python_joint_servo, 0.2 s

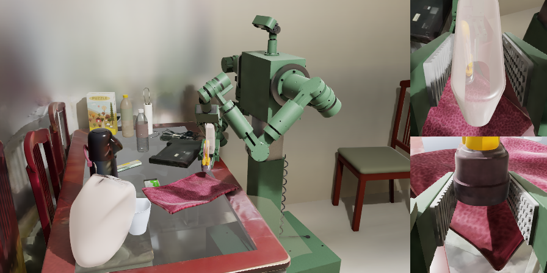R joints 87 -71 39 87 -51 15 -123, 314 -27 64, 44 88 -20, 90 -44 0, 40. L joints -134 -92 110 -101 -80 116 43, 349 110 305, -34 -70 -63, -90 44 0, 37. Camera 943 1678 878, -32 -88 -34, -94 34 0
right.servo_j([1.516, -1.244, 0.673, 1.520, -0.886, 0.266, -2.155])
right.gripper.move(0.040)
left.servo_j([-2.343, -1.600, 1.923, -1.770, -1.404, 2.031, 0.743])
left.gripper.move(0.037)

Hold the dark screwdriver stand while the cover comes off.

right.gripper.move(0.030)
left.servo_j([-2.327, -1.584, 1.913, -1.767, -1.404, 2.036, 0.769])
left.gripper.move(0.027)
